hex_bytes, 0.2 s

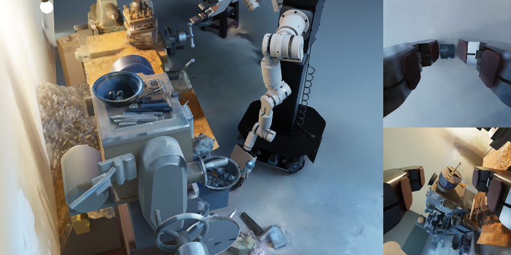R 31 1225 2279, -66 -8 -75, -39 89 25, 101. L 252 2241 1910, -29 93 -23, -62 0 78, 47. Base. Head 10 62. Camera 2258, 0 67 74, 100 0 0

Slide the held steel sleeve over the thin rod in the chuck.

8027FB80180080080000080880980080080B802928800800800800800
